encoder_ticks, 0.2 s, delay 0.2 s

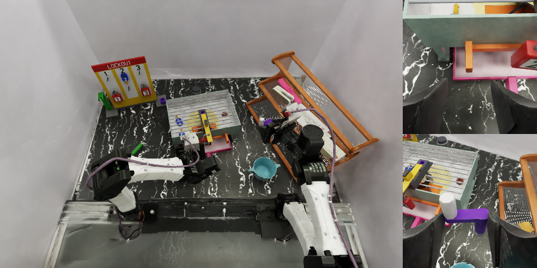R joints 2 36 39 -12 -25 -3, 265 -223 273, 87 46 -15, 47 -88 -1, 57. L joints -70 92 53 -33 -64 -70, 231 69 100, 89 18 -42, 20 -98 1, 59. Camera -192 2 962, 51 2 -86, 1 -100 -2
2071,2455,2489,1907,1759,2016,57,1255,3089,2648,1677,1325,1252,59

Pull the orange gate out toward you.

2071,2455,2489,1907,1759,2016,16,1266,3091,2643,1698,1333,1271,36
